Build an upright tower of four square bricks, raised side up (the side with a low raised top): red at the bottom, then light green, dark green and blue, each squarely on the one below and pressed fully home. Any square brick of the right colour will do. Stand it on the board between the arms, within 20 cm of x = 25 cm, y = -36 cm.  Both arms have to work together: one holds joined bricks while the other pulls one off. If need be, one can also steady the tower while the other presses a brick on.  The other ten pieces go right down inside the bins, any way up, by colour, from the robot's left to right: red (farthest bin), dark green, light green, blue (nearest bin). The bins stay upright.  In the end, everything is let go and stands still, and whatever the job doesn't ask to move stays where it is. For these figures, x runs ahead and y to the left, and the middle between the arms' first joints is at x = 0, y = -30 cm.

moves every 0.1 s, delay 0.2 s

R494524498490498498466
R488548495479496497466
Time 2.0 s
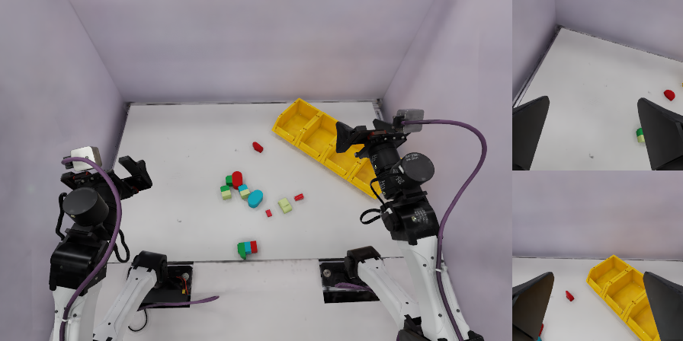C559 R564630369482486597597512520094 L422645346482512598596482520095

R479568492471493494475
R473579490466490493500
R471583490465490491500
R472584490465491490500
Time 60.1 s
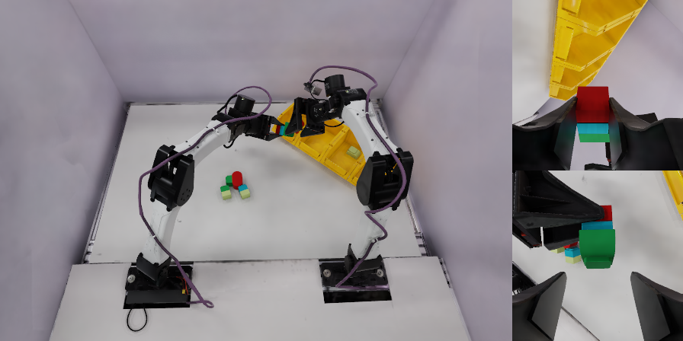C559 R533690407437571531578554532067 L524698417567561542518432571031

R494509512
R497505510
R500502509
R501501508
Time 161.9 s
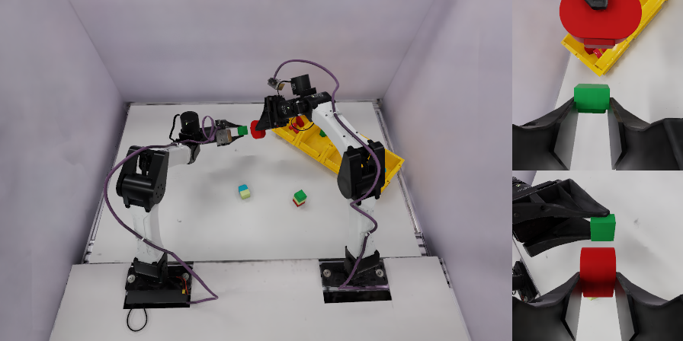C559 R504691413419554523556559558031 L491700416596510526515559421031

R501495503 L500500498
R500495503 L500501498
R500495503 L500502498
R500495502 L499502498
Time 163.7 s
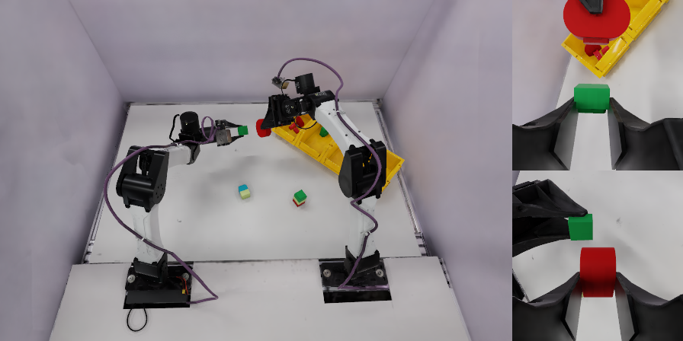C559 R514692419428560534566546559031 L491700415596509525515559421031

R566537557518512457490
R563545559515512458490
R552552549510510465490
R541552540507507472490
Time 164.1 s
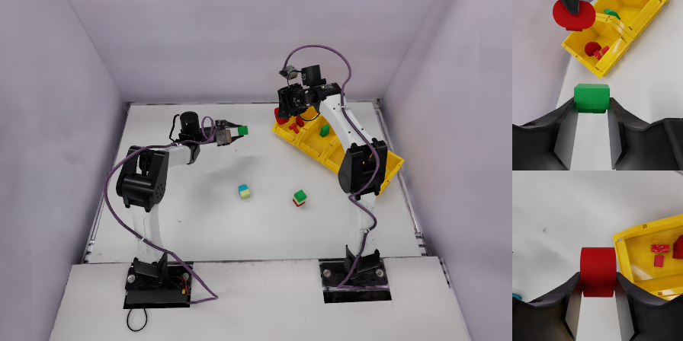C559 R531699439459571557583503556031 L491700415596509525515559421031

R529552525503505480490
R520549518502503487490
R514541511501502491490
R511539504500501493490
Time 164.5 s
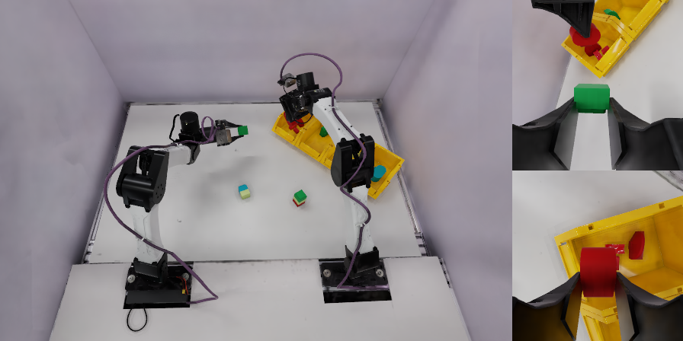C559 R537713445472576559584489553031 L491700415596509525515559421031

R511532501499501494490
R510525500499501495490
R509517500499502496514
R509514500499502496512
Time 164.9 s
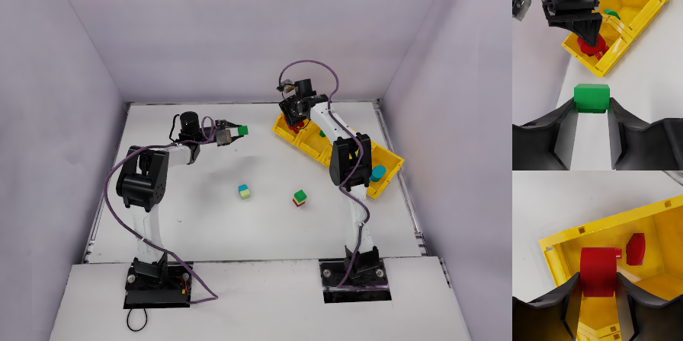C559 R538719446474576560583487553031 L491700415596509525515559421031

R509515498498502496511
R509515497498502496500
R508515497497501496500
R507511498498501497500
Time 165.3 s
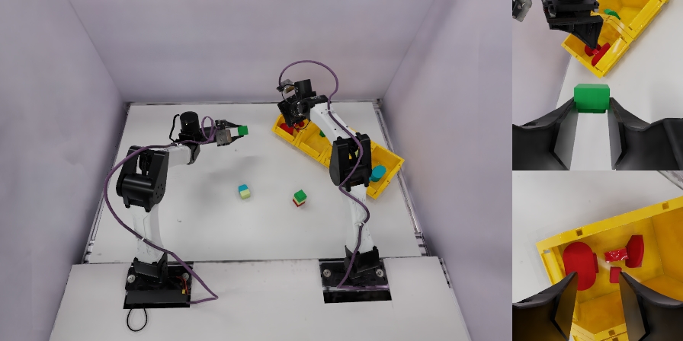C559 R538720447476576560584485553042 L491700415596509525515559421031

R504506499
R502502499
hold
R499498500
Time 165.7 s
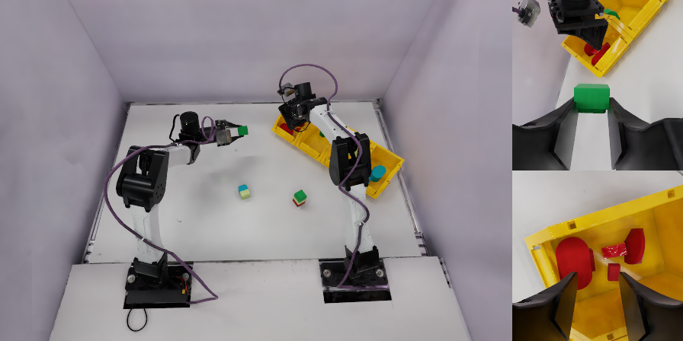C559 R540723446478578559584484552042 L491700415596509525515559420031

R499497500
R499497500
R499497500
R499497500
R499497500
R499498500
R499498500
R499498500
R499498500
R498484493497499502500
R497471486495499503500
R485449482496498511525
R472429481498497520525
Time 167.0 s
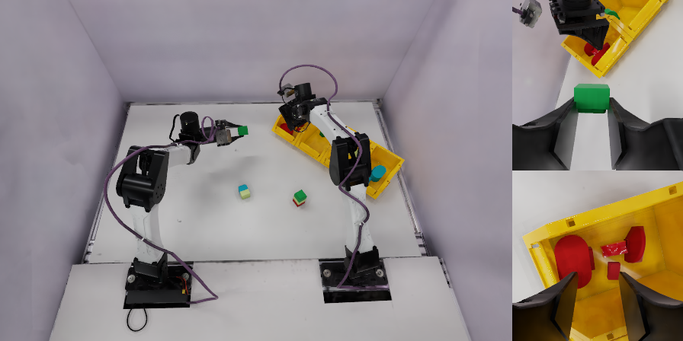C559 R540723445479579557584485553042 L491700415596509525515559420031

R456425468495495531519
R444423456493493539500
R435430445488491543500
R432443438483489545500
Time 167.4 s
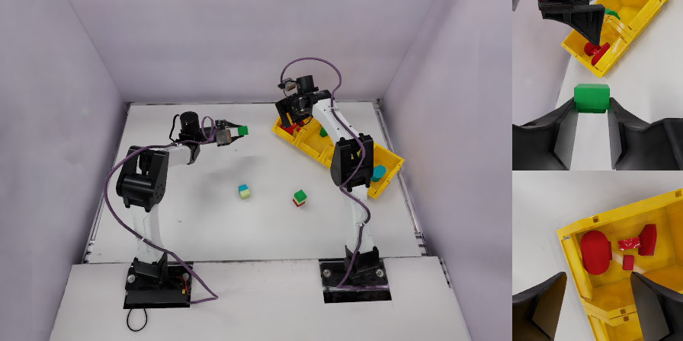C559 R531706438458575552583508555067 L491700415596509525515559420031

R431456442481488541500
R432465444480487538500
R437474456483488529500
R443479466487489523500
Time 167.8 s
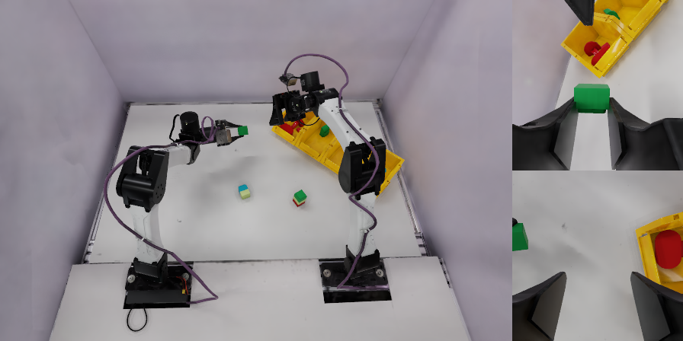C559 R517698425434564538572541556067 L491700415596509525515559420031

R454482479493492516500
R463491487496494511500
R476496492497496507500
R484499495497497505500
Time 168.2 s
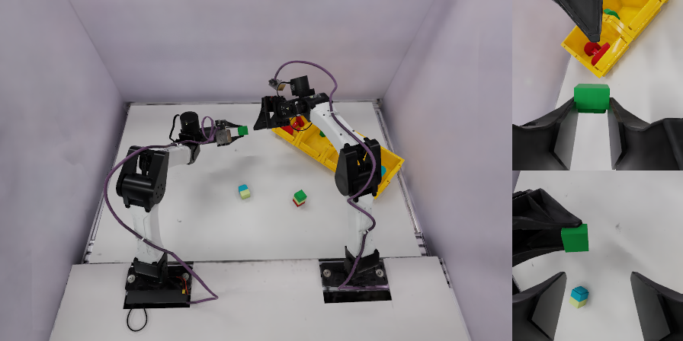C559 R504695418422556528560556556067 L491700415596509525515559420031

R490501495497497503500
R491502495497497503500
R491503495497497503500
R491502495497497503500
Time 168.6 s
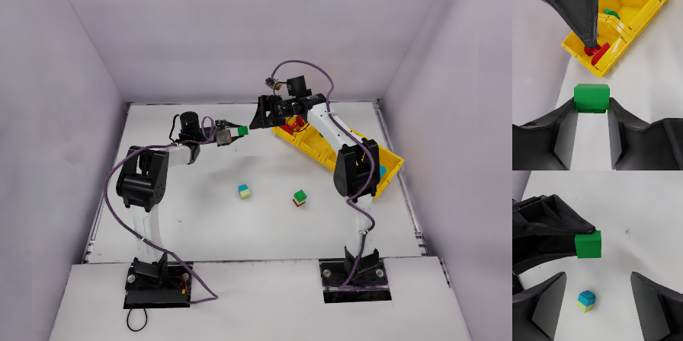C559 R502694418421554528559557556067 L491700415596509525515559420031

R492503496497497502500
R494502496498498501500
R496499498
R499494500
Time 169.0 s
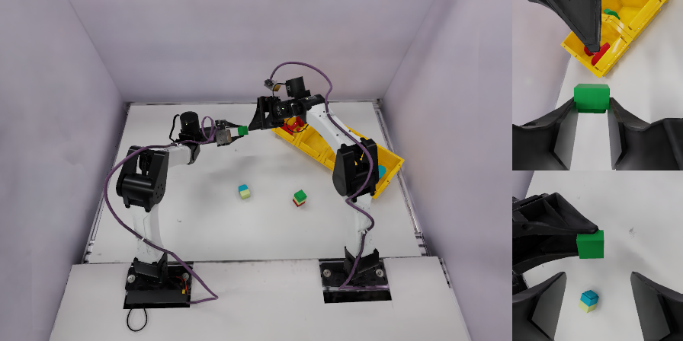C559 R500696416419554524557560556067 L491700415596509525515559420031

R500493501
R501494501
R501497500
R502500499
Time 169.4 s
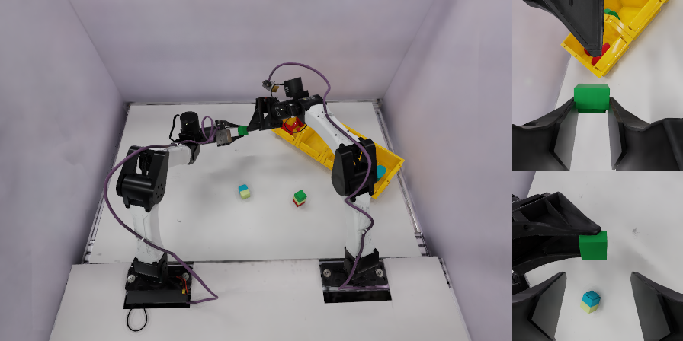C559 R499695417419553525556560557067 L491700415596509525515559420031

hold
hold
hold
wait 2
R491503502501501500500
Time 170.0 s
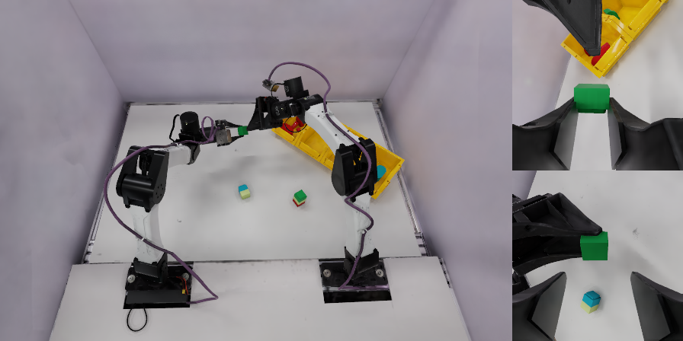C559 R499695416419553524556561556067 L491700415596509525515559420031

R482506505502501501500
R476510506
R474513509
R478518512
R482518514
R489512514502502499500
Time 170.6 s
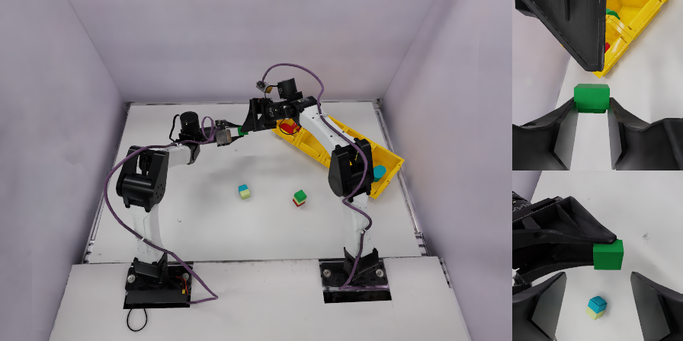C559 R492696415418552522554561557067 L491700415596509525515559420031

R493506513503502499500
R496502511503502499500
R498504508502502499500
R499506507
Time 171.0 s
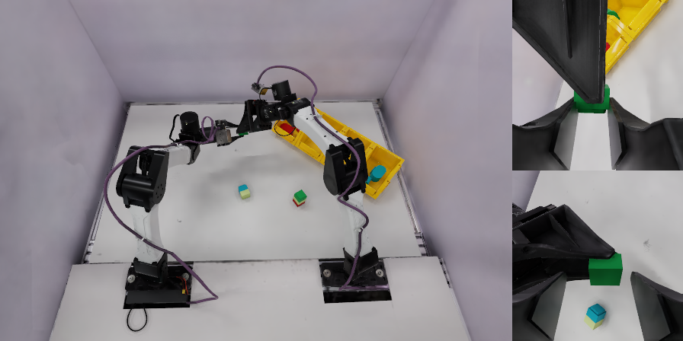C559 R490698417418552523554561557067 L491700415596509525515559420031

R499506507
R499506506502502499460
R498505505501501499460
R498502503501501500460
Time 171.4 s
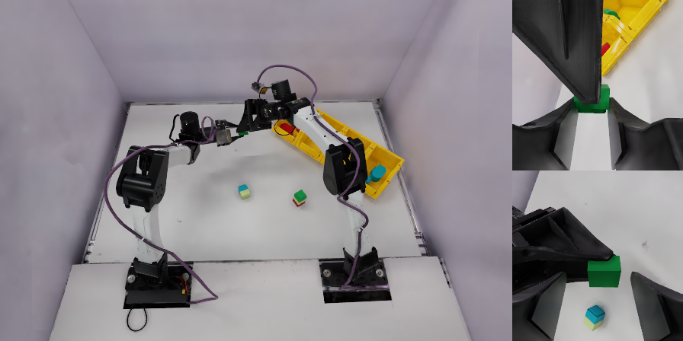C559 R490699418418552524556560557056 L491700415596509525515559420031

R497500500501499501469
R498500500501500501470
R498500500501500501470
hold
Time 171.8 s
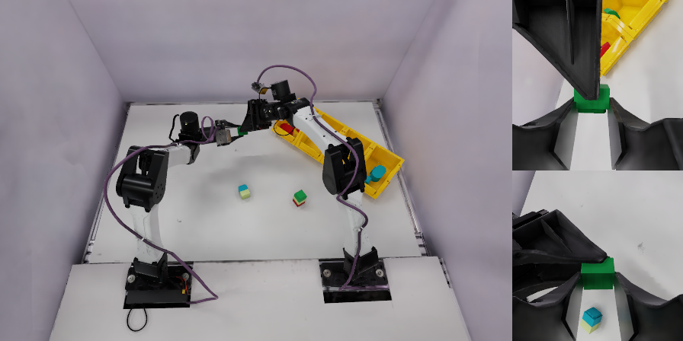C559 R490700419419553525557560557031 L491700415596509525515559420031

hold
hold
hold
L502500499
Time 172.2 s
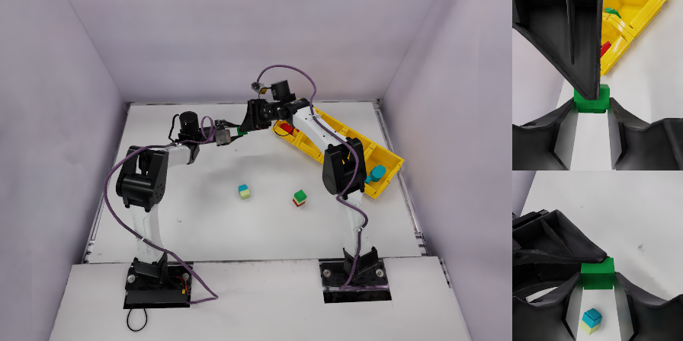C559 R490699419419552526556560557030 L490700416596509526515559421031

R501500498 L502500498
R501500498 L502499498
R501500499 L502498499
R502499499 L502498499
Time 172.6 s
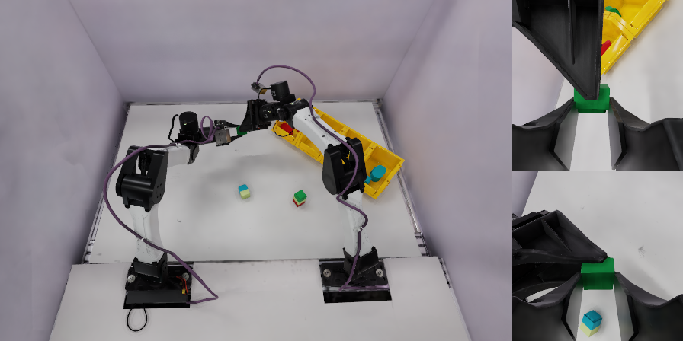C559 R489700419418552526556560557030 L490701416596510526516559421031

R502499499 L503498499
R502499499 L502498499
R501499499 L502498499
R501499499 L502498499
R502499499 L502498499500501500522
R501499499 L502498499500501500522
R501499499 L502498499500501500521
R501497499 L499498501
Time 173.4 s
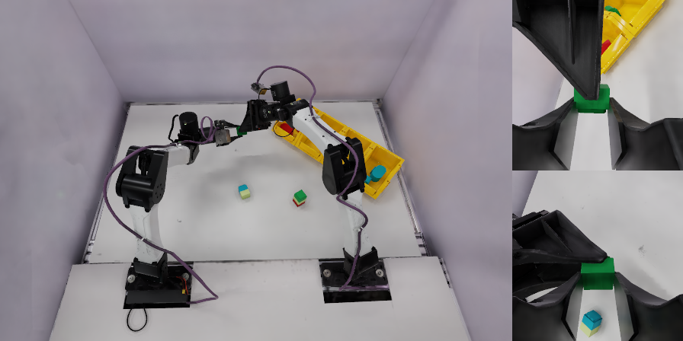C559 R490701419419552526556560557030 L491701415596510525515558420049

R501496499 L494498504
R502496499 L494498504
R502497499 L494498504
R520494495501499496490 L479507498498496504500
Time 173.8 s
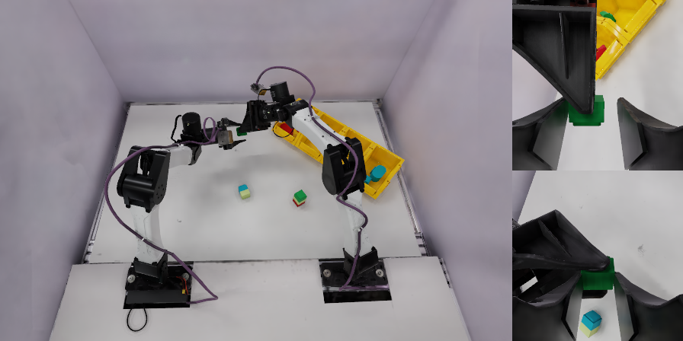C559 R489701419419552526557560557030 L493701414597510524514558420052

R538491491503498493490 L465516491495494508500
R563492493507499486490 L467523476493493516512
R581493500511502482490 L476529462491492522512
R592501508513502476490 L491533452491495531508
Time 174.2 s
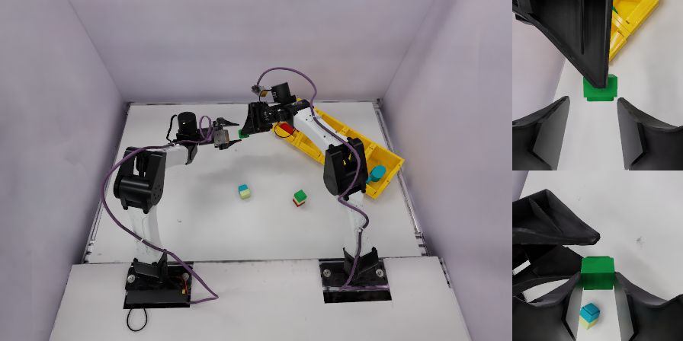C559 R495701416421557524558556558030 L485701413595515528515557419055

R595514510512502471490 L499538446490497538500
R593524510509499467490 L501542444492501545500
R593530507506496464490 L496544442493504551500
R593528509504494464490 L493538446497509555500
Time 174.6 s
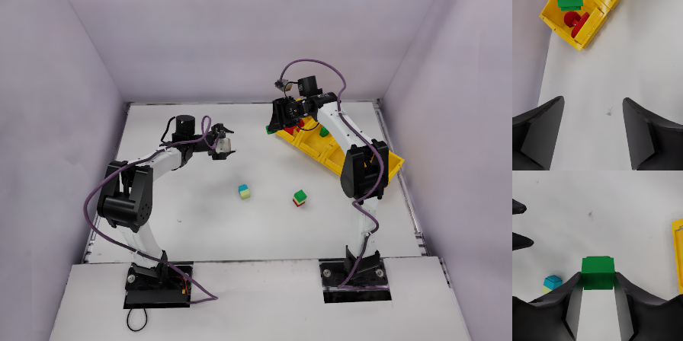C559 R522699420436568536571533562030 L486703400587540529502555417063

R593521514504493465490 L492529450500514557500
R585522523504494469490 L492522453503519557500
R577532528502495472490 L490521455504523557500
R555550523498496479490 L488522457505526556500
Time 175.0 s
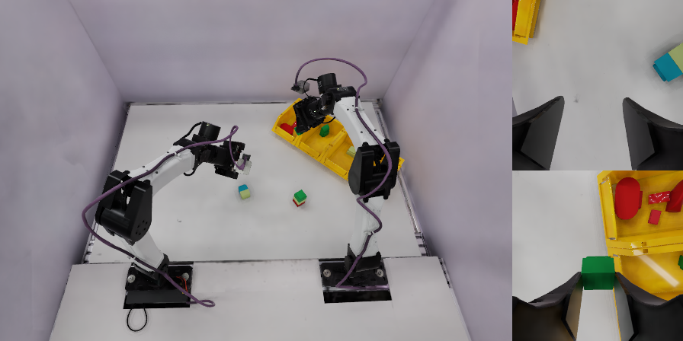C559 R549701424459581541575505566030 L490709385562576520467548419063

R537559518496497485490 L487525461504528556500
R519562511495497491490 L492528465504529553500
R508562508496498495490 L496526469505530549500
R503557505496499497490 L499527475505526541500
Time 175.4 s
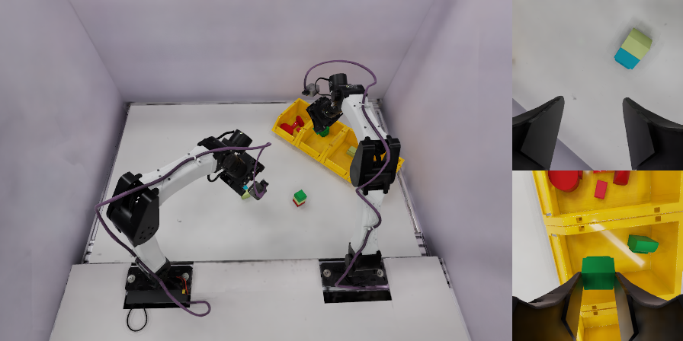C559 R562712429472588539573493568030 L494711372528595514429530436063

R502552503495500498490 L499529479505523533500
R501537504497500499490 L493531487502515525500
R501526504 L488532492501510519500
R501521503498500499514 L485526496500506515500
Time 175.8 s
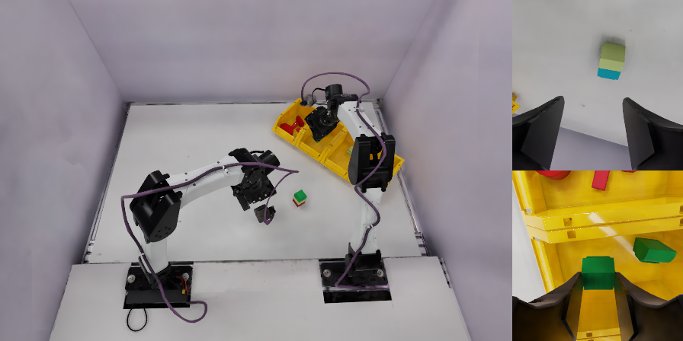C559 R563724429473589536572494569030 L498716364504599515411511457063

R501519502498500499512 L485522496499504513500
R501519501497500499511 L488519497499503511500
R501519500497500499500 L489518497498503510500
R501518499497500499500 L489517497498503509500
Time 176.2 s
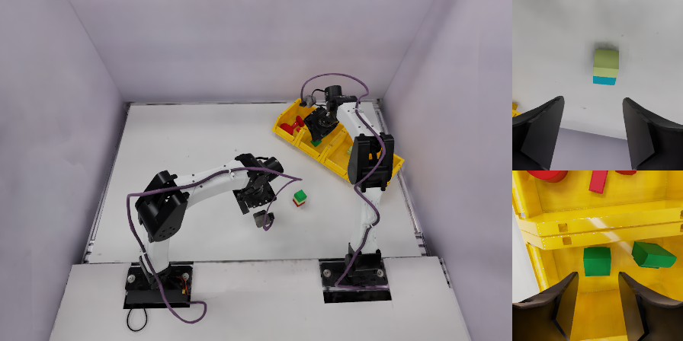C559 R563724430473589537572493569042 L497719364500599516409506458063

R501513499 L490517497498503509500
R500506499 L491515496498503508500
L492510496499502506500
L494504496499501504500
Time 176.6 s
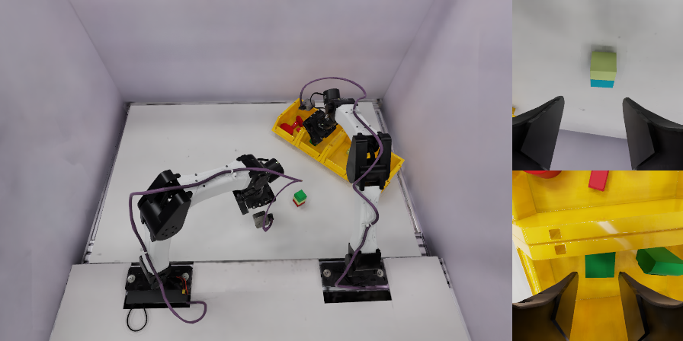C559 R563729430474590535572494569042 L496722365495599515409502460063

L497500497
L499499498
hold
hold
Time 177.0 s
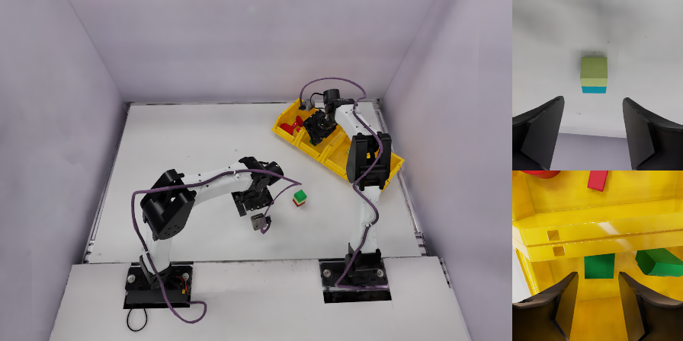C559 R563729430474590535572494569042 L494723364492599515408498461063

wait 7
L504511502501500498500
L507523503502500497500
L506531503502500497500
L505535503
L504530503501499498500
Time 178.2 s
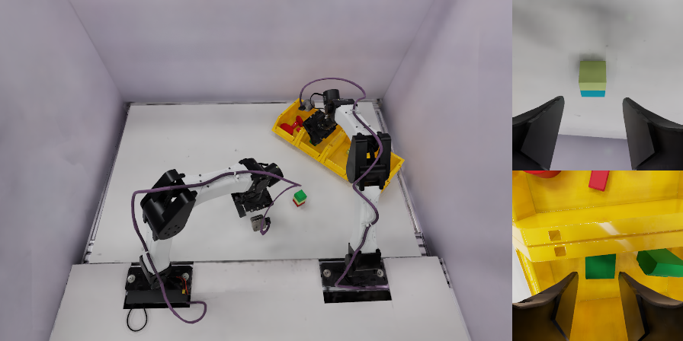C559 R563729430474590535572494569042 L494727363491599515408498461063

L503525502501499498500
L504516503
L503510503
L504506503
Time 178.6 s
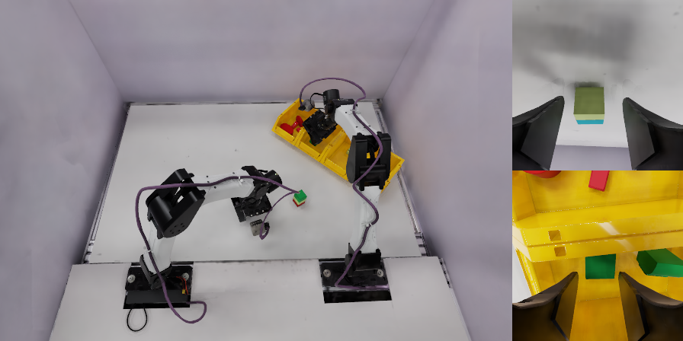C559 R563729430474590535572494569042 L493735363491599514408497461063

L503505503
L502505502
L502505502
L501504501500499500460
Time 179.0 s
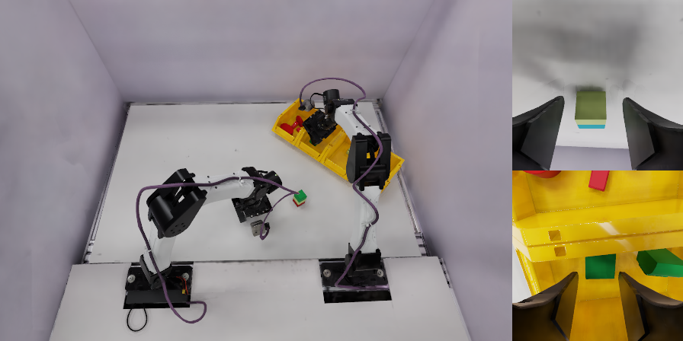C559 R563729430474590535572494569042 L494735363492599515408498461063

L500503501500499500460
L500501500500499500460
L500500501500499500470
L500500500500499500470
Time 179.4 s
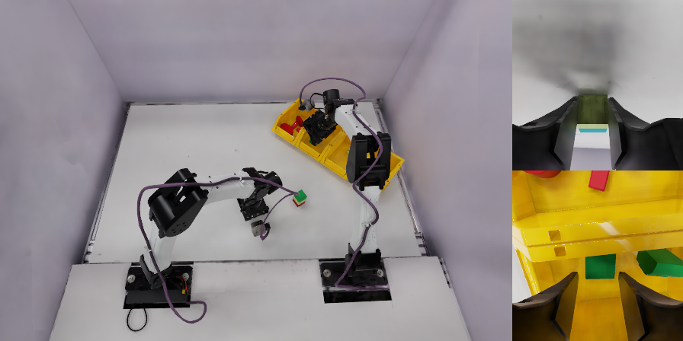C559 R563729430474590535572494569042 L494736364492598515408499461031

L500500500500500500470
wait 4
R502483491497500500500 L495484494497492499490
R505467482494500500500 L491467487493485499490
R501444482498499502526 L492460486490471494490
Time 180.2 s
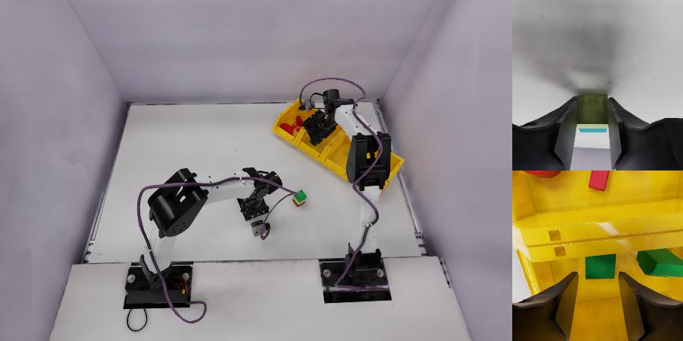C559 R563730430474590534572494569042 L494736363492598515408499460031

R498423488504499504526 L498455488489459488490
R484418475507496506519 L497466488488450486490
R470423460506494508500 L494477485486445487490
R456439441502491510500 L495486481483443490490
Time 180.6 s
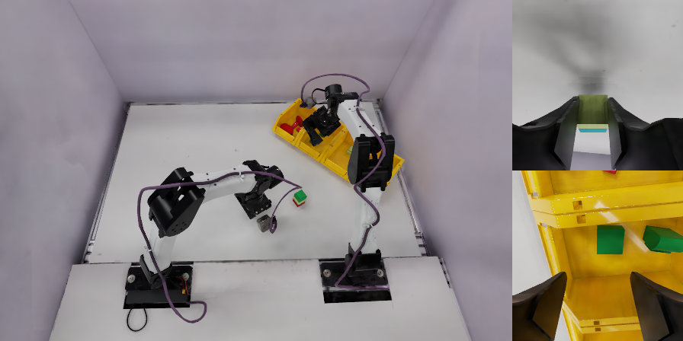C559 R563715425474591532572496570067 L494729361495600505425499434031

R446455430499489511500 L499490478481443491490
R443466428496489512500 L504491479480442492490
R446469430495490512500 L506494478478442493490
R447467434496491512500 L509492478476442495490
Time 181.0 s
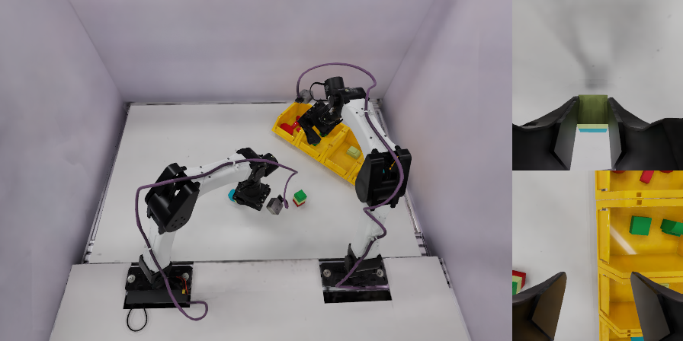C559 R547696403463587532562498578067 L492727357505599489475491404031

R448466433496491511500 L512489479475443496490
R448465438497491511500 L517484482475443497490
R449465443498491511500 L518482483473444498490
R455478457497493510500 L521478485472444499490
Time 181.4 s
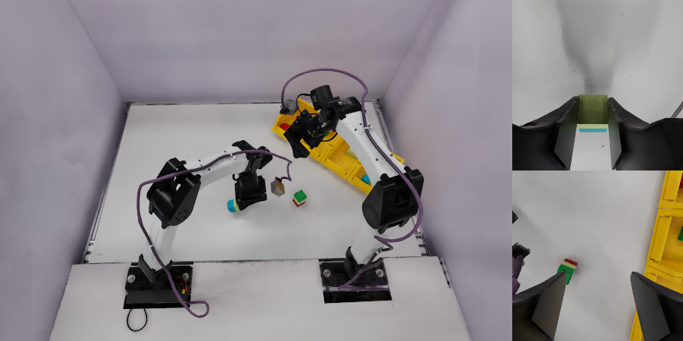C559 R533686385454584527553502585067 L493727354515596477521474406031

R461491467497494508500 L522476488470445500490
R471508481495497505500 L524473491469446501490
R478517491495499503500 L526470494468446501490
R485512500497500503500 L526467498466447502490
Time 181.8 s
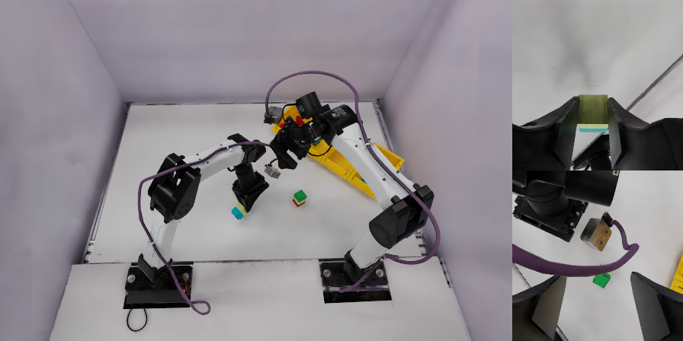C559 R521682372447582521545506589067 L498724352529589465569455443031

R489506504498501503500 L526465502464448503490
R491501506499501503500 L526463508463450503490
R492501505 L525462511461451503490
R492501505 L524460515459452504490
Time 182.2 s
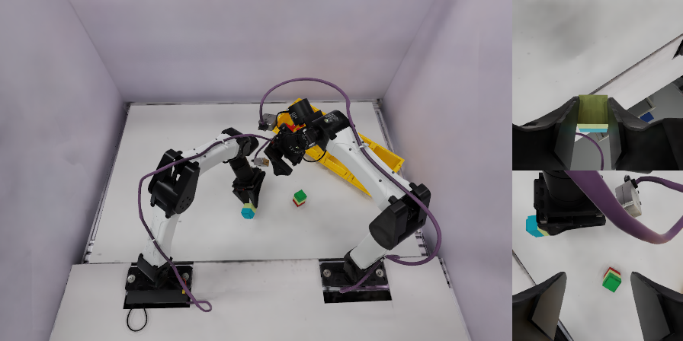C559 R520684371446582520545508589067 L503719355544580459587451497031

R492501505 L523458518458453504490
R493502505 L520458524457455504490
R494501504 L518458526456456504490
R496500503 L514459530456460503490
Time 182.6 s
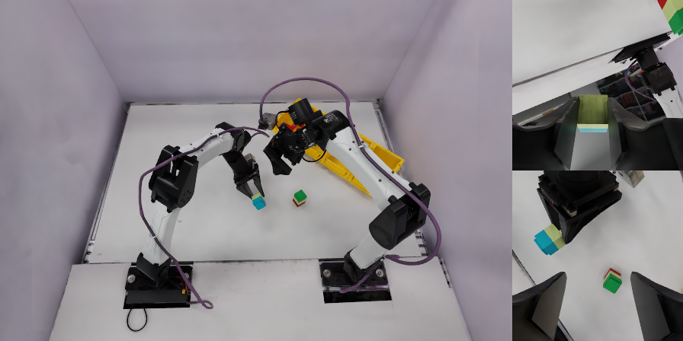C559 R519684371446582520546509588067 L507714360556570456582463544031

R497498501 L511461532457462502490
R498496501 L508465530463469500490
R499496501 L505468526467474499490
R500497501 L504472520475481498490
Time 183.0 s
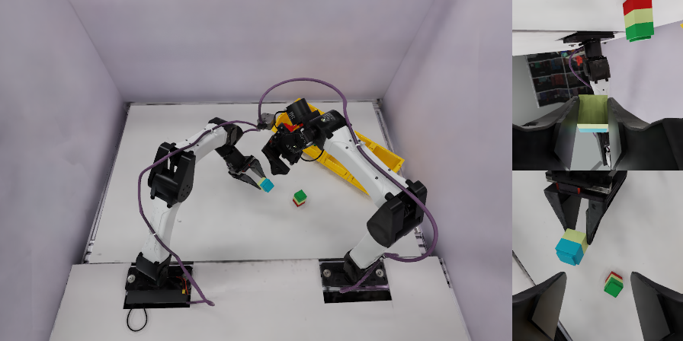C559 R518685372445581519546510588067 L509708370570557456557493582031

L503475516481486497490
L502478510487491496490
L502480507491494495490
L502481505494496495490
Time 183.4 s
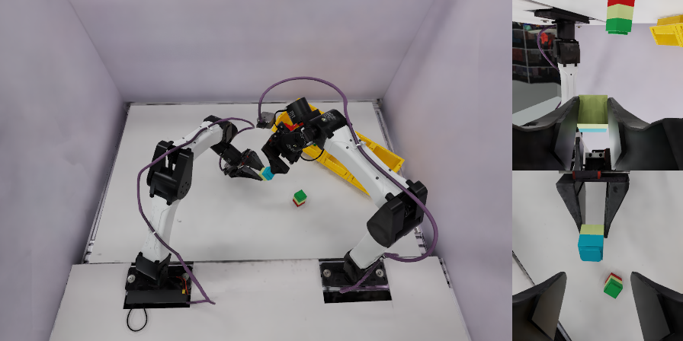C559 R517684372445581520546510588067 L509706373574552457546507588031

L502482504495497495490
L502483504496497495490
L501483503497497495490
L501485503497498495490
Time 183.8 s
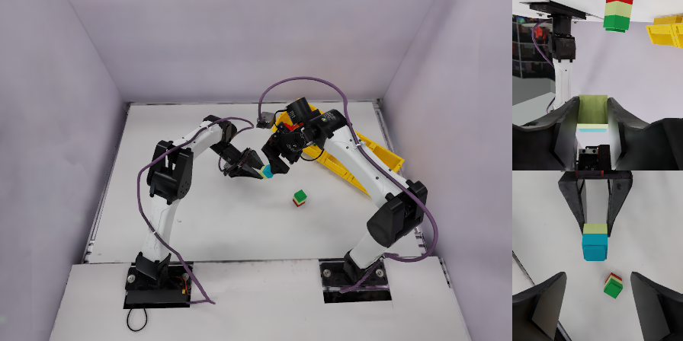C559 R517684372445581520546510588067 L509705374575550457545509589031

L500488502498498497490
L501491501
L500496499
L500498499
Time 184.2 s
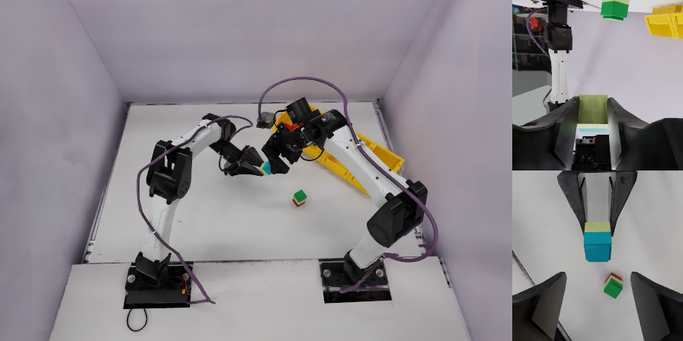C559 R517684372445581520546510588067 L509702375578546457543510590031

hold
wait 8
R493507504502499502500
R486514509503499505500
R483519509503499505500
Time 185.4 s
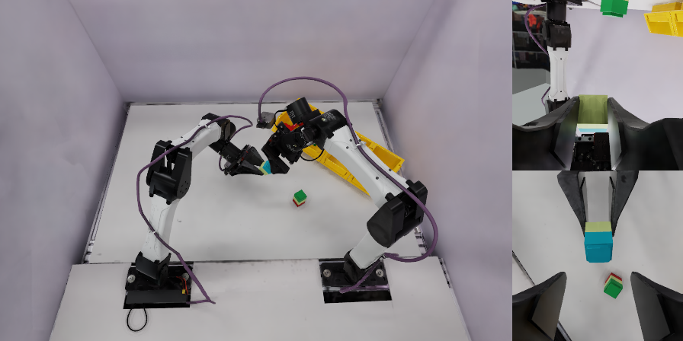C559 R517684372444581520546510588067 L509702375578546457543510590031

R482522507502499504500
R483519504501499503500 L500502499
R484519503499499502500
R489517501
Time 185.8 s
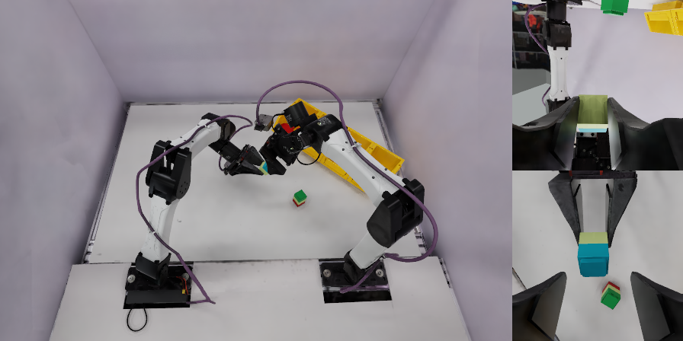C559 R514688374442579522544508589067 L509701374578546457543510590031

R492513501
R495510499
R495507498
R496508498
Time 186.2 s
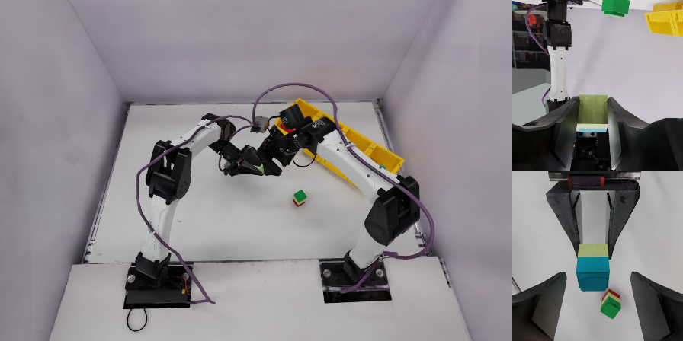C559 R512691375442578521544508589067 L509702374578546457543511590031

R496508498
R497507498498500500460
R498505498499500500460
R499502499499500500460
